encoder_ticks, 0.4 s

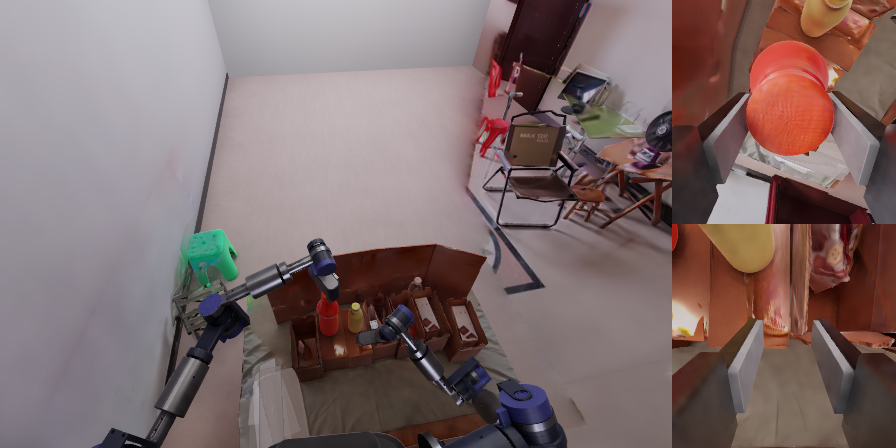R joints 126 -80 -112 -106 14 117 35, 434 -181 255, 35 3 -94, 11 -99 0, 30. L joints 0 93 -16 -54 -81 98 -14, 537 -5 434, 3 -5 -100, -85 -53 1, 45. Camera -60 -16 1464, 69 -4 -73, -8 -100 -2
3486,1133,778,846,2212,3380,2443,30,2043,3110,1869,1432,1123,3160,1884,45

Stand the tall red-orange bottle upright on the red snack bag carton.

3485,1132,776,851,2211,3377,2445,27,2043,3110,1868,1436,1124,3160,1887,0
